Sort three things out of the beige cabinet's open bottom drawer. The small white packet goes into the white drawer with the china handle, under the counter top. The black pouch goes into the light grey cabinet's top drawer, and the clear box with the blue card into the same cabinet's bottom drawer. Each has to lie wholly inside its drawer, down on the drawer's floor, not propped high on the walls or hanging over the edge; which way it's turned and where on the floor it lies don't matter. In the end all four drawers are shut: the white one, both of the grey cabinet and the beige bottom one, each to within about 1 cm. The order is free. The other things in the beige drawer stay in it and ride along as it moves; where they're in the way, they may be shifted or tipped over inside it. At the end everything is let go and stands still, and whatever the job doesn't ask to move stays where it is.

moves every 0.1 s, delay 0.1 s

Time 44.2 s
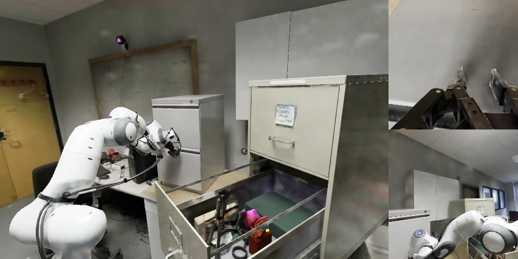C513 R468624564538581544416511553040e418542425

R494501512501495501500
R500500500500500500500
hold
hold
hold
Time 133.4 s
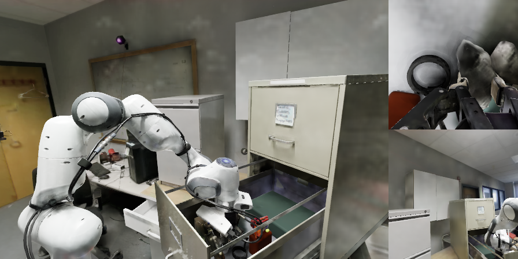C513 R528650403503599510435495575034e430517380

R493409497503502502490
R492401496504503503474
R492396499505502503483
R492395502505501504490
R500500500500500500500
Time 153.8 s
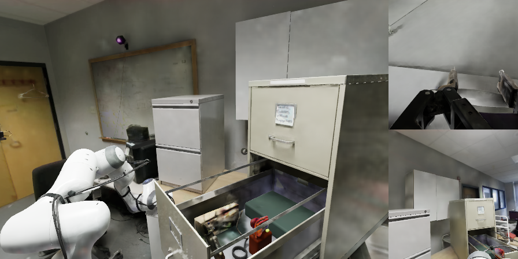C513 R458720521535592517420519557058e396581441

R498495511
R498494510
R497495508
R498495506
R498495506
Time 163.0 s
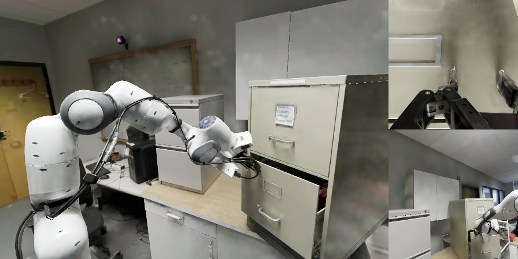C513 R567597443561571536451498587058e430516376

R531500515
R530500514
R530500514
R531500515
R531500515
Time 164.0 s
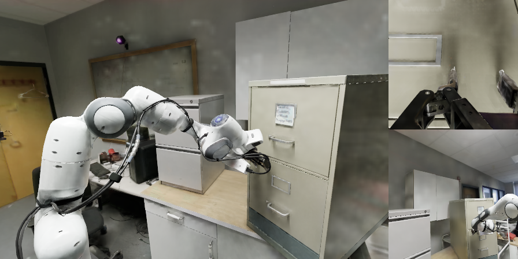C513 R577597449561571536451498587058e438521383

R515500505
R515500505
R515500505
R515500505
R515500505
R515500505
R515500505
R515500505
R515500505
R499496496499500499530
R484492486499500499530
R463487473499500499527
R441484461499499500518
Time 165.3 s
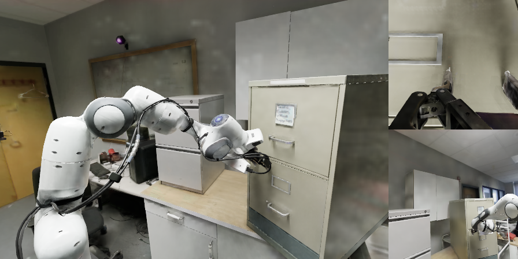C513 R577595447562570536451499587078e436519380

R434484460498499501509
R434485462
R449491472
R464498482
R478503489
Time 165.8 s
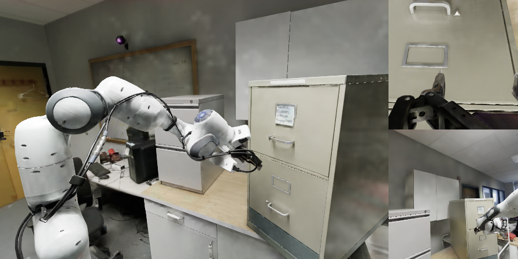C513 R561589437562570535450500587087e424513371

R486505494
R491505496
R493503496
R494501496
R495499497
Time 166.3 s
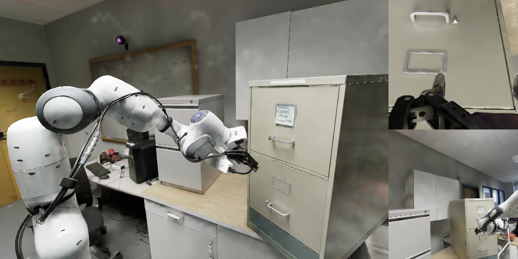C513 R558591436561571535450500587087e421512368

R497498498
R498499499
hold
hold
hold
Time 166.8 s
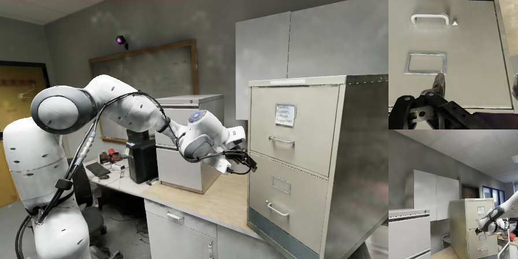C513 R557590436561571535450500587087e420512367

R502500501
R502500501
R502500501
R502500501
R502500501
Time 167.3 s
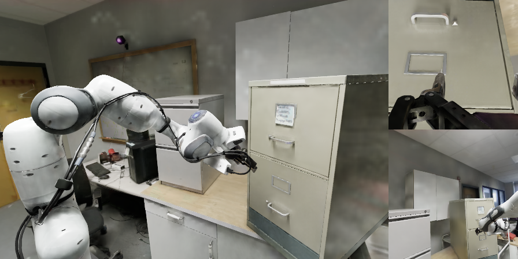C513 R557590436561571535450500587087e420512367

R502500501
R502500501
R502500501
R502500501
R502500501
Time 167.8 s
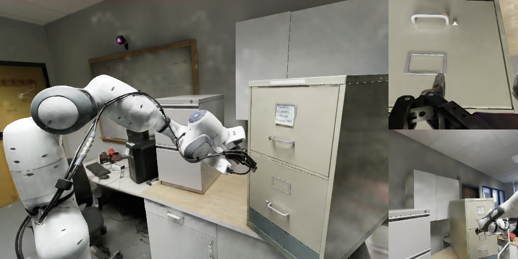C513 R557590436561571535450500587087e420512367

R502500501
R502500501
R502500501
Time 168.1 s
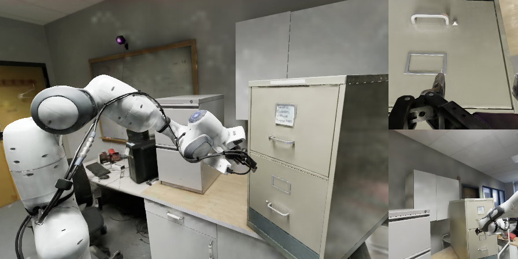C513 R557590436561571535450500587087e420512367

R502500501
done
